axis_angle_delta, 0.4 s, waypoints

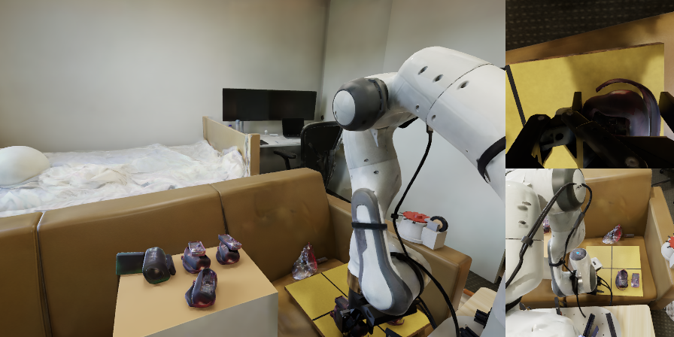R 300 -86 118, -3 0 -100, 26 96 -1, 72. Camera 1 467 776, 81 -52 -28, -54 -84 0

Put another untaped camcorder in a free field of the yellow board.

position: 0.9 0.1 -2.6; rotation: -0.06 -0.94 0.33 2.1; gripper: 3.2
